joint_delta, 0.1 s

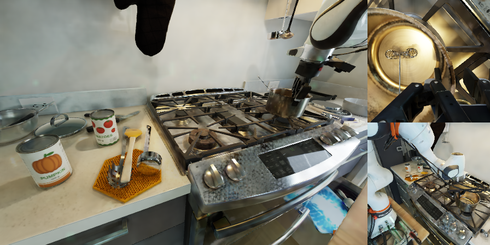R joints -85 13 49 -135 -23 150 -56, 441 -318 133, 8 -11 -99, -60 79 -14, 35. Camera 168 401 324, 76 -47 -46, -51 -86 4

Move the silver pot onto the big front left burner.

R505502495499492516510501
